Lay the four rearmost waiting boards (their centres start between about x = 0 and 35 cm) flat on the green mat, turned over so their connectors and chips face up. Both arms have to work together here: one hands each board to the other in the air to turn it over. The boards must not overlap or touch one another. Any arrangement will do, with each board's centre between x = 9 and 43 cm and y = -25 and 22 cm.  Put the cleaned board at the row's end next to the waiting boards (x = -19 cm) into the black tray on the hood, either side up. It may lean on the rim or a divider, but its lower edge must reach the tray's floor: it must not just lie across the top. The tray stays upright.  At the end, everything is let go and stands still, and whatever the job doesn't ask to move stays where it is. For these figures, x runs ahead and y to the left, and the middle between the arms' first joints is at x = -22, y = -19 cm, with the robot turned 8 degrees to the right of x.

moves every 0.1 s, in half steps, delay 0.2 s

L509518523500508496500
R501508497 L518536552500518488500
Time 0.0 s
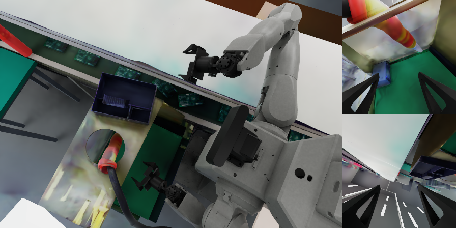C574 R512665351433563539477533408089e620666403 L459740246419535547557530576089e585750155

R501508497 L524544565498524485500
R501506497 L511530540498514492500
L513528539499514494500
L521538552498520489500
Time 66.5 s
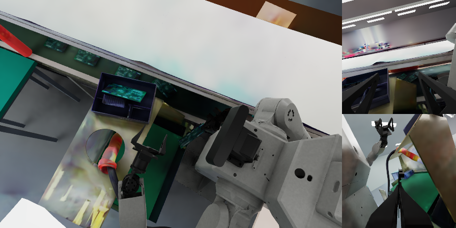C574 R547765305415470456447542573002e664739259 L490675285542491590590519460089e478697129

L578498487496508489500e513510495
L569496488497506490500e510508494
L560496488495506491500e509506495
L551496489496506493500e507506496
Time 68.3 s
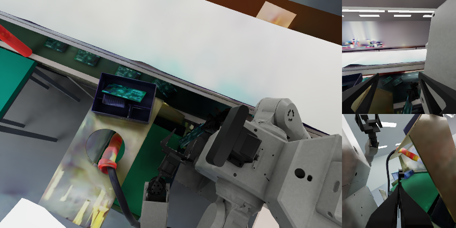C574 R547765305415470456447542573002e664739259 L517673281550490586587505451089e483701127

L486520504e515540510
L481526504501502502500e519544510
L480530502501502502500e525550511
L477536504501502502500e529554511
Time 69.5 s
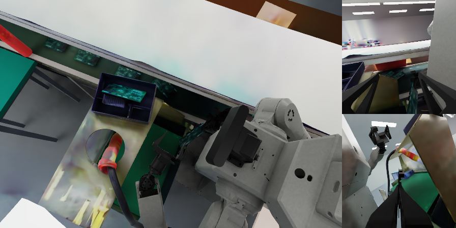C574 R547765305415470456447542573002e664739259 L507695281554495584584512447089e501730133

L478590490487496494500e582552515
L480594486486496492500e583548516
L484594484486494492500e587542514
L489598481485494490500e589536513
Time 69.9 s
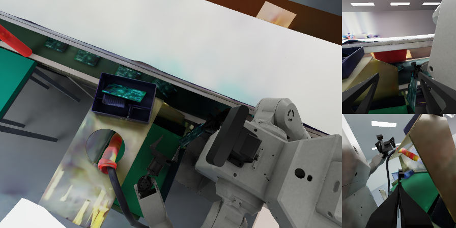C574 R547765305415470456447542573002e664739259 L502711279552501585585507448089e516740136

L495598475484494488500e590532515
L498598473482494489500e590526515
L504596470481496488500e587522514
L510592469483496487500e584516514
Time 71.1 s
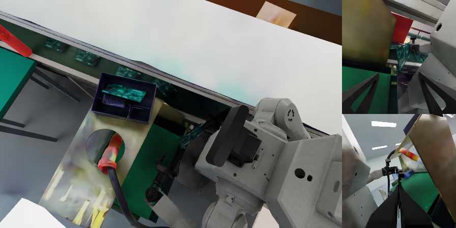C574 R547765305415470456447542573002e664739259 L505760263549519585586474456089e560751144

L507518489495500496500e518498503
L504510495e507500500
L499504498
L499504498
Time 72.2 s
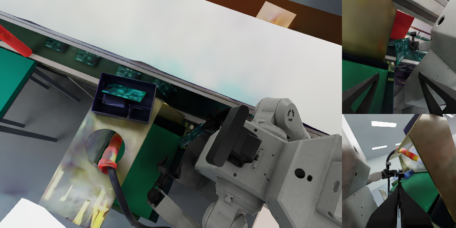C574 R547765305415470456447542573002e664739259 L507765260549520585585469458089e564751146

L503502529501512495500
L504506558503526489500
L496502558503522494500
L495496559503524494500e401528529
L507500563503530489500e393524534
L508500546502524492500
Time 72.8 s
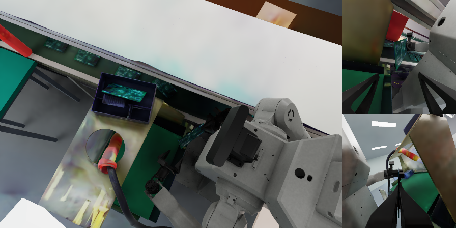C574 R547765305415470456447542573002e664739259 L510767268561516578577464447089e555755151

L507498544503522494500e424514528
L517498546505522493500e425512530
L520500539503522494500
L512498528501514497500
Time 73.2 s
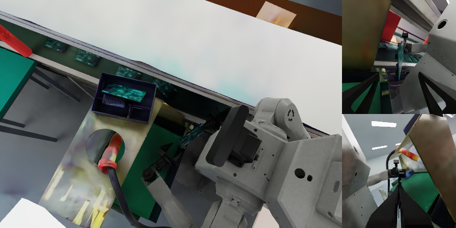C574 R547765305415470456447542573002e664739259 L514768278574510566564460434089e540759156

L510496524502506499500e464500509
L517496520501504497500e467496498
L517498513501506497500
L505500509
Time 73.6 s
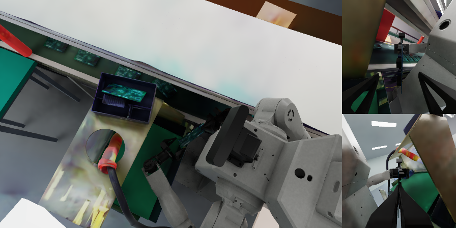C574 R547765305415470456447542573002e664739259 L518768284580508559556459429089e532760160

L504498511
L511498512502504499500e476494498
L514498513e471494498
L506496510
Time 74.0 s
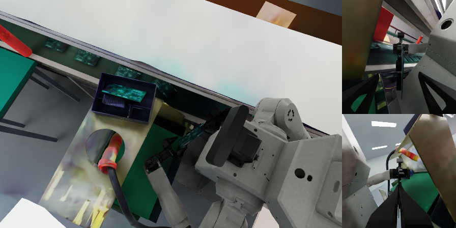C574 R547765305415470456447542573002e664739259 L520768285582507557555458427089e530760160

L493496504501500502460
L498496504502500499460
L498498501502500499460
L498498501502500499460
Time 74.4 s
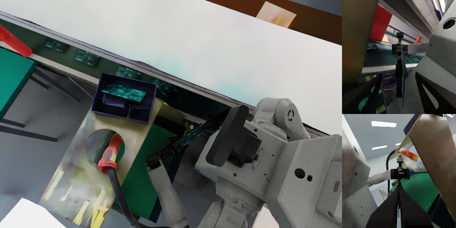C574 R547765305415470456447542573002e664739259 L522768287583507556553458426065e527759160

L500498500500500500462
L501496502502500499478
R502498496 L498498504
R502498496 L498498504
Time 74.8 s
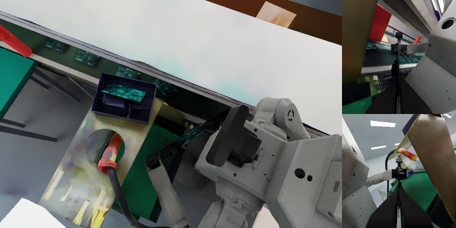C574 R546765305415471457448543574002e664739259 L522768286583506555552458426003e527759160

hold
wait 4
R502500499500498500540
R500500500500498500540
R496504505500502500540
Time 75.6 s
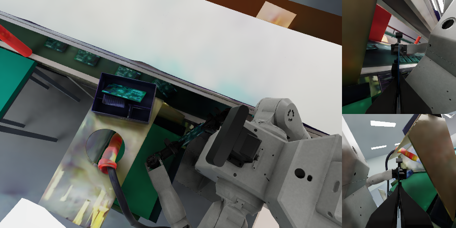C574 R547765305415470456447542574007e664739259 L522768287583506555552458426002e527759160

R496504505499504498540 L506498494
R496504505499504498540 L509500495
R498504504499502498530 L505502497
R498502501500500500514 L503502498
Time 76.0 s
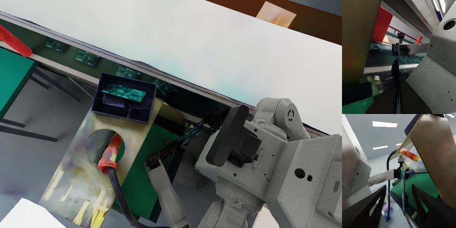C574 R547764305416469456446542573068e664739259 L521768287582506557554459426002e527759160

hold
hold
hold
hold
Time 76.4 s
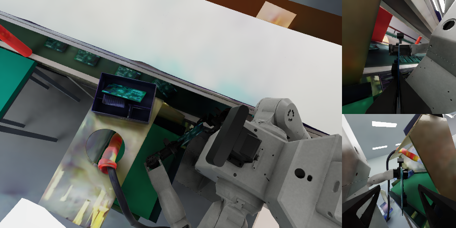C574 R547765305416470456447542573089e664739259 L521768287583506556553459426002e526759160

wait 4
L474500483499498503498
L449500467499498505498
L432500459500496507498
L454500473499496505498e460474470
L458508483498496513498e457472470
L446518478498494524498
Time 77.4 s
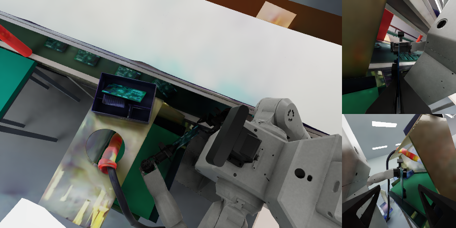C574 R547765305415470456447542573089e664739259 L513768281581509558556460427003e523757156

L441514479498492524498
L441516486497490527498
L447518492498490533498
L446518499499488538498
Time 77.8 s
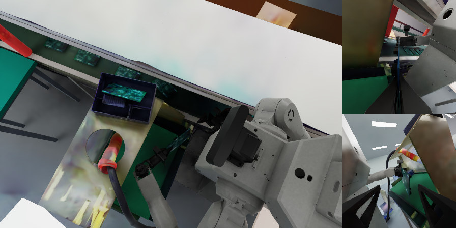C574 R547765305415470456447542573089e664739259 L503772277576521561564467431003e517752151

L447514501501490538498
L448512502503490537498
L451510508503490537498
L455506510503490537498
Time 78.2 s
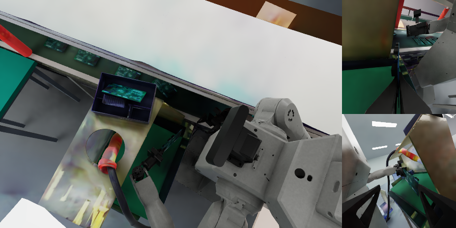C574 R547765305415470456447542573089e664739259 L493777277564540566575485436003e514749148

L457504513505490536498
L459500517507490535498
L460500519507490535498
L464498521507490535498
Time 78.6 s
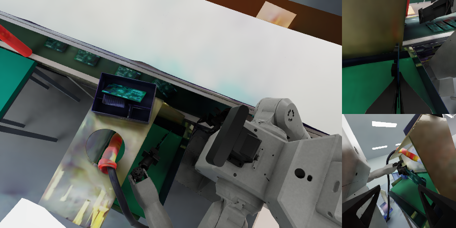C574 R547765305415470456447542573089e664739259 L483779279546553571581508442003e513747147

L463498524508490537498
L464496526509490536498
L467496526510488533498
L470498524510488533498
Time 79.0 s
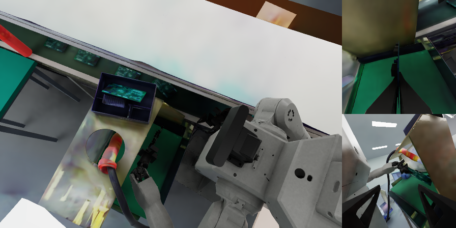C574 R547765305415470456447542573089e664739259 L473779283525559577580532449003e513747146

L474500527508488534498
L473504525508488534498
L468504525508488534498
L470506524508486534498
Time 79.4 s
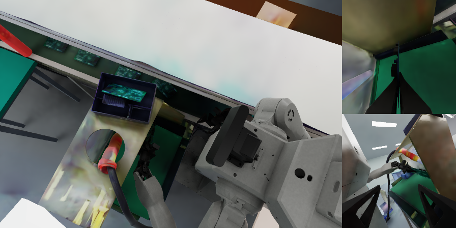C574 R547765305415470456447542573089e664739259 L465780288503559581573554458002e516749147

L470510524508486534498
L475516524509486532498
L475522521507484533498
L474526520507484533498
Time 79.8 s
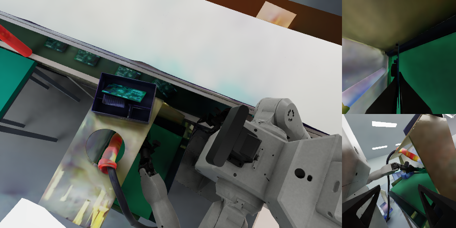C574 R547765305415470456447542573089e664739259 L459780293481551584559574468002e519751149

L477528520507484533498
L471538514502482531498e535526533
L470544508499480531498
L484530505501486518498
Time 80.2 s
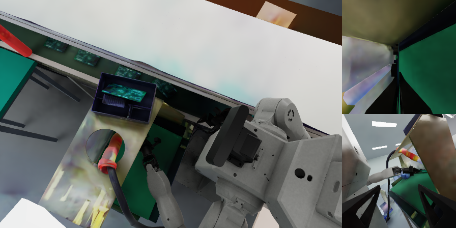C574 R547765305415470456447542573089e664739259 L454786296461541582542588477002e524755154

L488524503499490514498
L483520498498490517498
L477518497497488518498
L481518499497490515498
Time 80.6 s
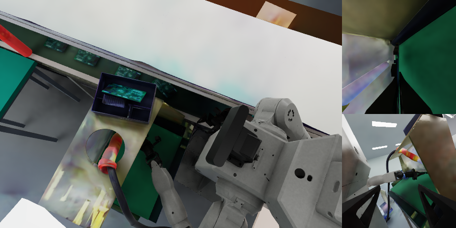C574 R547765305415470456447542573089e664739259 L451793296448536577532592479002e529759158

L490504503501494509498
L490500503501494509498
L485502502500494512498
L482500501500494516498
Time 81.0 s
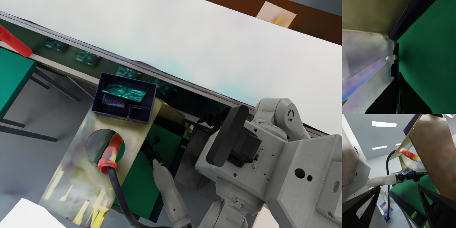C574 R547765305415470456447542573089e664739259 L447797295441533573526594478002e530760160

L484504500499494514498
L484502500499494514498
L487498501500494512498
L490494503502496508498
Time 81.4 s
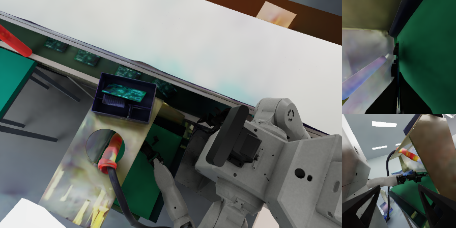C574 R547765305415470456447542573089e664739259 L445799294435529570519596478002e531761162

L495492503
L496492505
L495492503
L495492503
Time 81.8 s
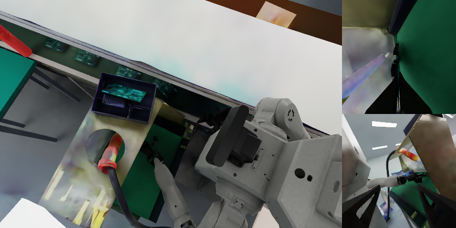C574 R547765305415470456447542573089e664739259 L444800294433527569516596478002e531761163

L497492502
L499496503
hold
hold
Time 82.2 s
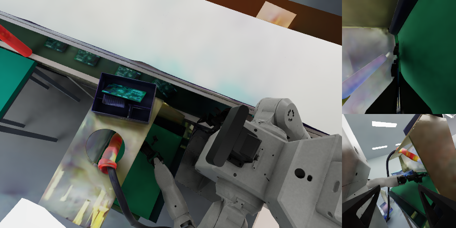C574 R547765305415470456447542573089e664739259 L443799294432526569515596478002e531761163

hold
hold
hold
L500500500500500500540
L500500500500500500540
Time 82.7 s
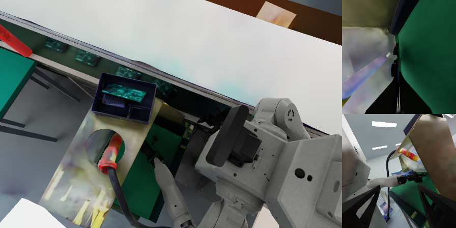C574 R547765305415470456447542573089e664739259 L444799295432526569515596478002e531762163

L499500498499500498540
L499502498499500498540
L500502500500500500540
L502500499500500500530
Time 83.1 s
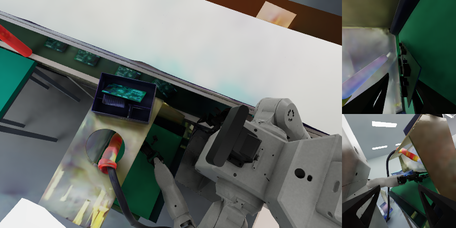C574 R547765305415470456447542573089e664739259 L443799295432526569515597479052e531762163

L501500497499500498514
L502502499499500498505
hold
hold
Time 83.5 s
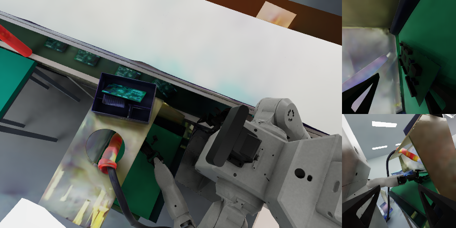C574 R547765305415470456447542573089e664739259 L443799295432526569515596478089e531761163

hold
L516502484
L530504469
L542504457
L544508452
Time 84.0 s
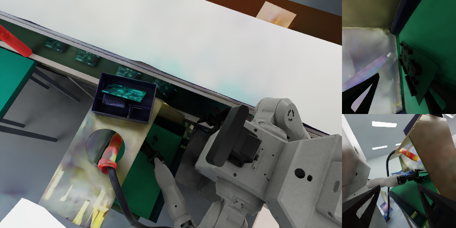C574 R547765305415470456447542573089e664739259 L445798294432525569515597479089e532761162

L537470460501500495500
L532434468503500489500
L533440476503502477500
L534468478504502467500
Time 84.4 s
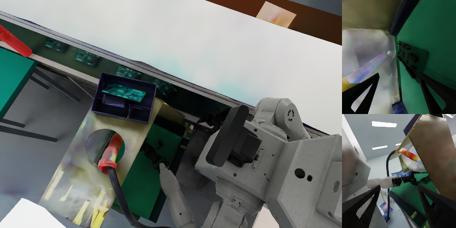C574 R547765305415470456447542573089e664739259 L453795286433528569518596479089e537757153

L537492481504502463500
L544502484503504461500
L541500488504506463500
L537492488505504465500
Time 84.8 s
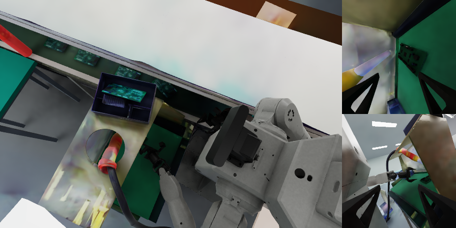C574 R547765305415470456447542573089e664739259 L459789282441540570539590482089e538753146

L534492487505504465500
L540494489505506465500
L541494488505506465500
L539492487504506463500
